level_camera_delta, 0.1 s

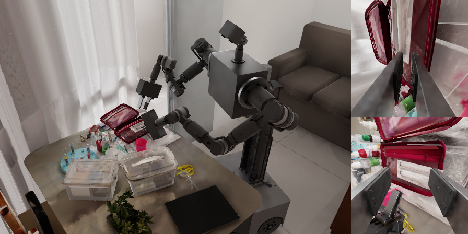R -199 971 1527, -37 85 -38, 59 53 61, 48. L -184 1032 1393, -56 62 55, 45 79 -43, 9. Camera 1120, 0 56 83, 100 0 0

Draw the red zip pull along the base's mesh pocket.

R500491500500500500519 L515460486500500500515
